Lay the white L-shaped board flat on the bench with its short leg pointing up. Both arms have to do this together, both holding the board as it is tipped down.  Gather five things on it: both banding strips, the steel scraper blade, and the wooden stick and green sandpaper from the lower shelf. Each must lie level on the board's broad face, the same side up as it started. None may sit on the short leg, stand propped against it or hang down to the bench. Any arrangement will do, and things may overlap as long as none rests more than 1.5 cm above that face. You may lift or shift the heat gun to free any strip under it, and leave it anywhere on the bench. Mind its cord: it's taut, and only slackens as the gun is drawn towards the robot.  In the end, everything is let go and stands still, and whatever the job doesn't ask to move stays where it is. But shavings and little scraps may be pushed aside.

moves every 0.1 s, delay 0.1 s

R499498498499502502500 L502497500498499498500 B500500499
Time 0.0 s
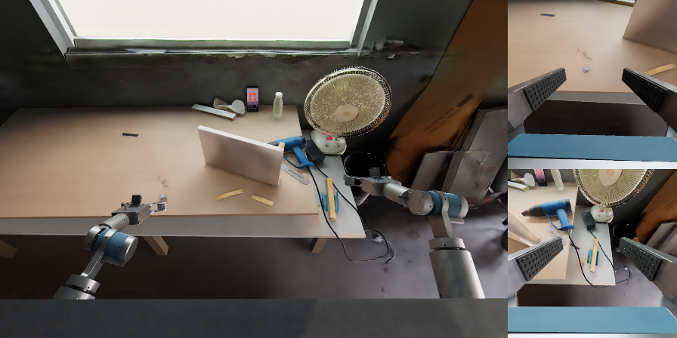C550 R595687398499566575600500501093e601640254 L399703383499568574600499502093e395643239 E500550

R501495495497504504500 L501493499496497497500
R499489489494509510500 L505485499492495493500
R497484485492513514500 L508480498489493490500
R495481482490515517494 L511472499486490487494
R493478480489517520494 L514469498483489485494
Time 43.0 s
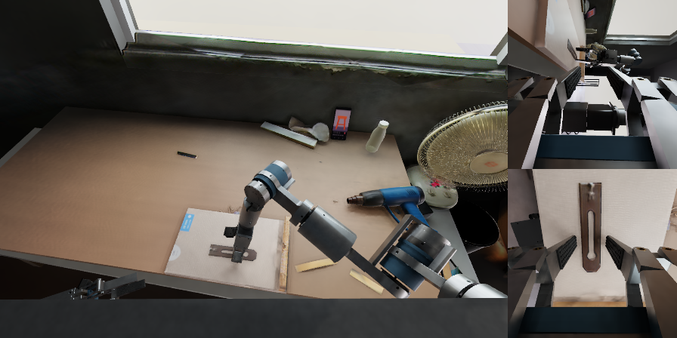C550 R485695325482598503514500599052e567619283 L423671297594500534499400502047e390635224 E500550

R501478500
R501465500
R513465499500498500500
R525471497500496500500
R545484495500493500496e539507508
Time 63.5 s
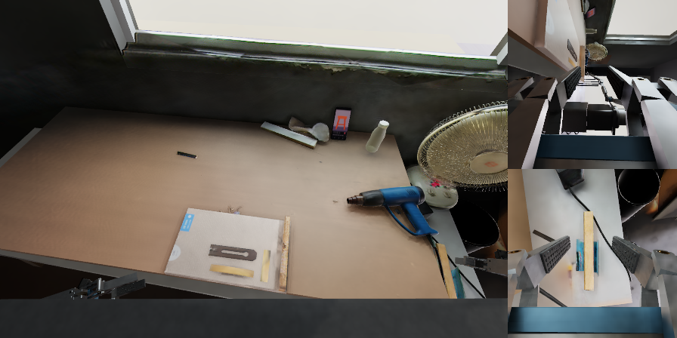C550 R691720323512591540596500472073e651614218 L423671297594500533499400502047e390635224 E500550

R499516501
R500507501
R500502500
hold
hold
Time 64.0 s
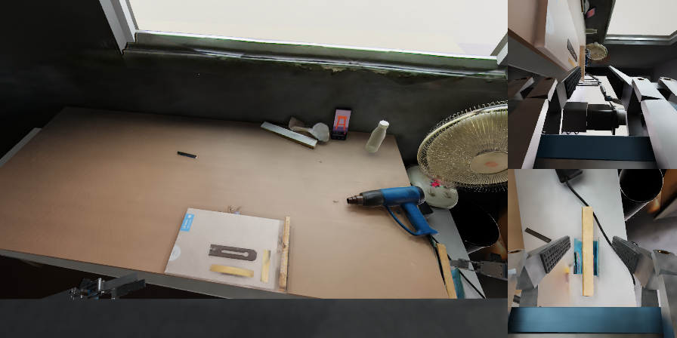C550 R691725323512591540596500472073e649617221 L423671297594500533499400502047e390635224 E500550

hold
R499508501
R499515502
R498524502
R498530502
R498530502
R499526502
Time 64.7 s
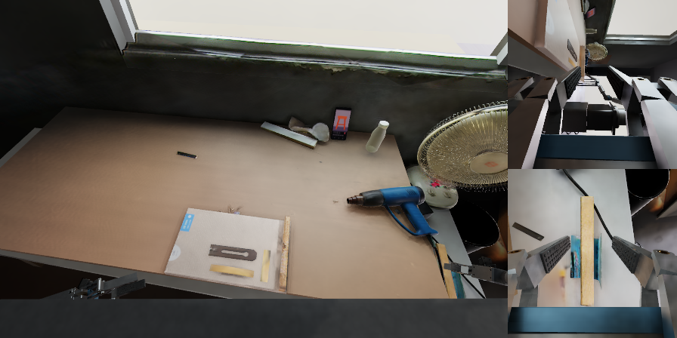C550 R691736324512591540596499473073e645621226 L423671297594500533499400502047e390635224 E500550

R499524502
R498524501
R499518502
R499512502
R500506501
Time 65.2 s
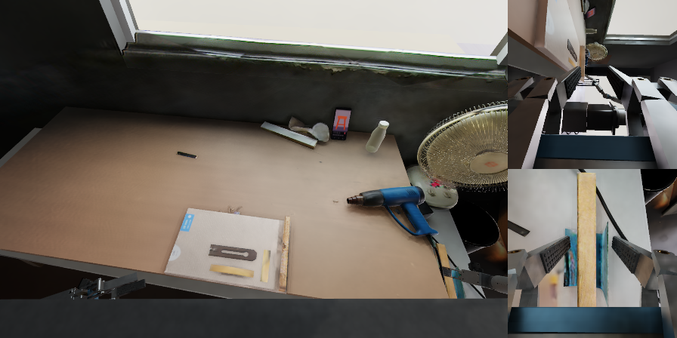C550 R690748324512591540596500473073e641624233 L423671297594500533499400502047e390635224 E500550

R500502501
hold
hold
hold
R499500500500500500460
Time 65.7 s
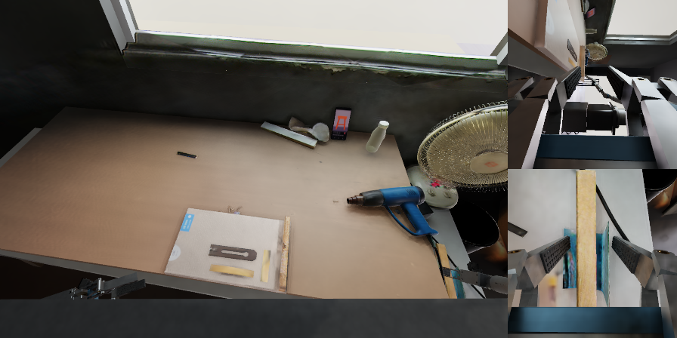C550 R690748324512591540596500472073e640625234 L423671297594500533499400502047e390635224 E500550

R500500500500500500460
R500501500500500500460
R499501500500500500460
R500500499500500500460
R500500499500500500460
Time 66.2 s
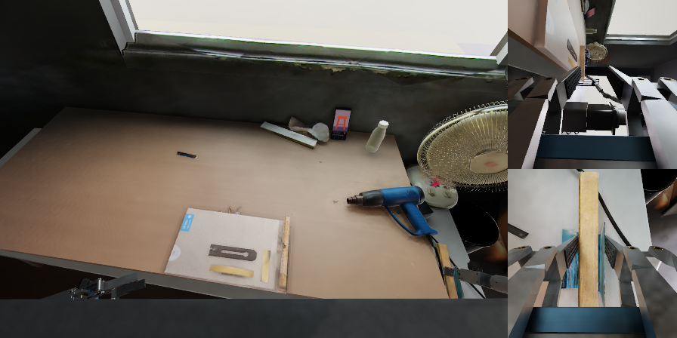C550 R690748325512591541596500472041e640625234 L424671297594500533499400502047e390635224 E500550

R500501500500500500460
hold
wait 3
R499497500500500500505
R499494500
R500487499
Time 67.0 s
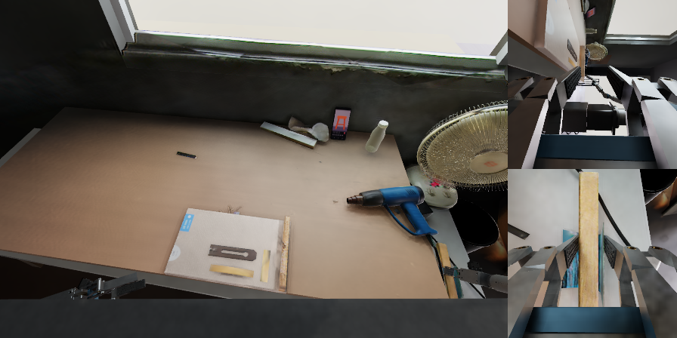C550 R690747325512590541596500472041e641624233 L423671297594500533499400502047e390635224 E500550

R500481499
R501468498500499500505
R501457499
R502447498
R502441498
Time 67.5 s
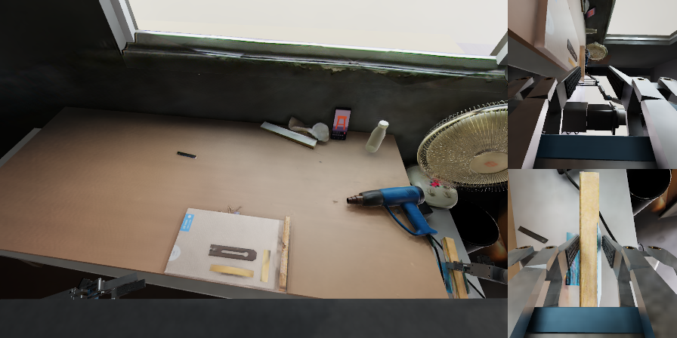C550 R689731325511590541596502472039e647619224 L423671297594500533499400502047e390635224 E500550

R502438498
R501438498
R502438498
R501438499
R499441500
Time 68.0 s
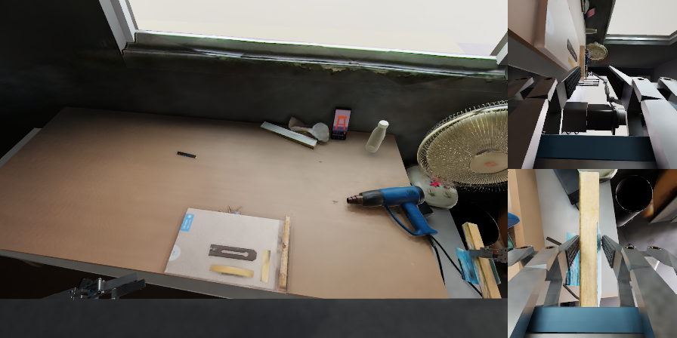C550 R690698325511591541596501472039e658606214 L424671297594500533499400502047e390635224 E500550

R496442500
R478459502500494499500
R461474504500490499500e502496498
R445489506499487500500e497506501
R437497508500485500500
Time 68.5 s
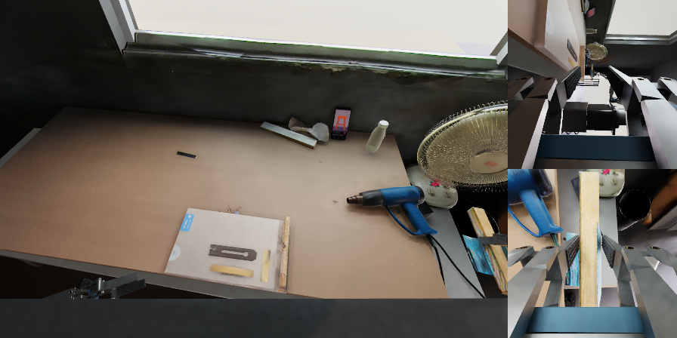C550 R678677326508591542598500482039e664596212 L424671297594500533499400502047e390635224 E500550

R434500509500485500500
R434500509500485500500
R434499509500484500500
R434499509500485500500
R433499510501485500500
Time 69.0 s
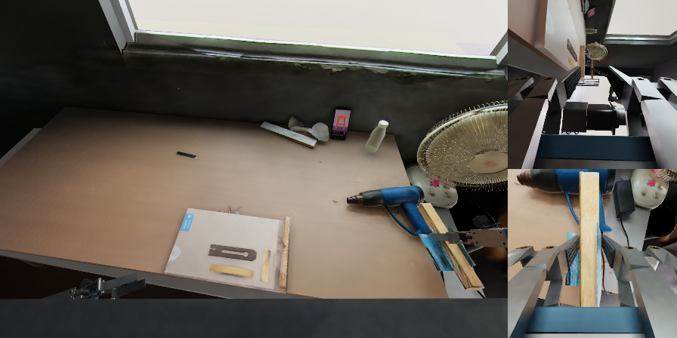C550 R643676330496591542599500510039e661603217 L423671297594500533499400502047e390635224 E500550

R433498510501484501500
R433499509500485501500
R433498510500485500500
R433498510500484500500
R433498510501485500500
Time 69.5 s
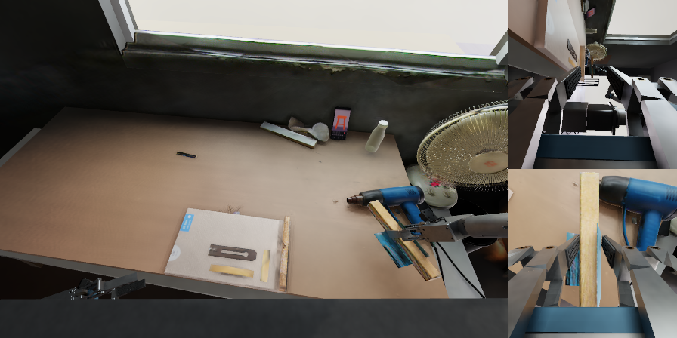C550 R608676335484591538593501538039e653615232 L423671297594500533499400502047e390635224 E500550

R432499510501485500500
R432499509500484501500
R433498510500485501500
R433498510500485500500
R432498509500485500500
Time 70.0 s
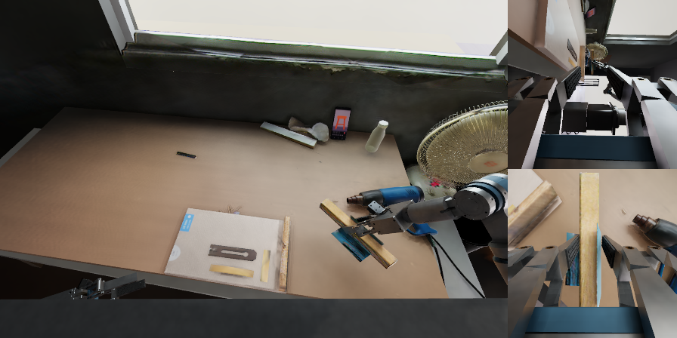C550 R573676339473591532578501562039e637625252 L423671297594500534499400502047e390635224 E500550

R432498509501485501500
R432498508501484501500
R432498508500484500500
R432498509500485500500e453499534
R432498508500485500500
